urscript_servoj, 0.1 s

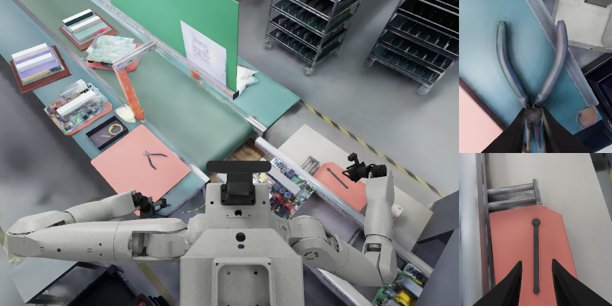R joints 22 -50 -28 88 -4 -28 67, 452 -621 191, 47 34 -82, 59 -81 0, 34. L joints 29 94 -81 -120 17 24 29, 253 417 93, 3 -17 -98, -98 -20 1, 19. Camera -178 37 1458, 50 -2 -86, 0 -100 2
servoj([0.3784, -0.8680, -0.4858, 1.5359, -0.0730, -0.4826, 1.1680]) # right
rq_move(158) # right
servoj([0.5010, 1.6322, -1.4149, -2.0864, 0.2890, 0.4190, 0.5131]) # left
rq_move(202) # left

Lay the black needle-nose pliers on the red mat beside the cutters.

rq_move(155) # right
servoj([0.5279, 1.6891, -1.3711, -2.1161, 0.2781, 0.3934, 0.6029]) # left
rq_move(255) # left
